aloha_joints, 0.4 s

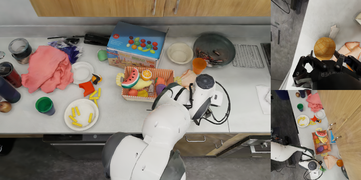R joints -9 35 -23 -104 10 147 25, 596 -365 40, 10 -19 -98, 87 50 -1, 88. Camera 157 -56 1073, 46 2 -89, 4 -100 0
[-0.161, 0.612, -0.394, -1.813, 0.178, 2.562, 0.444, 1.00]

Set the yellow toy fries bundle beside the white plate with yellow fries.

[-0.154, 0.612, -0.404, -1.812, 0.175, 2.552, 0.448, 1.00]
